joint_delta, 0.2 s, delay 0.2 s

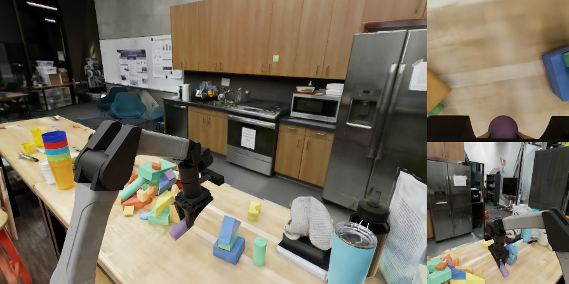R joints -6 115 92 -60 4 15, 368 -35 75, 12 -7 -99, -36 -93 2, 26. Camera -136 -382 556, 85 42 -33, 45 -89 1

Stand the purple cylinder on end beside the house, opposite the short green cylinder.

R534335329730606476493
